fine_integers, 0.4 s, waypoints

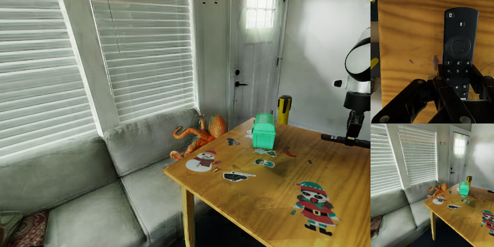R 371 -219 42, -1 2 -100, -8 100 2, 36. Camera 354 536 374, 68 -62 -38, -70 -71 -9
37090,-21866,4165,1312,-31307,-315,3571

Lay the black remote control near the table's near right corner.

36959,-22715,2556,1521,-31426,71,0
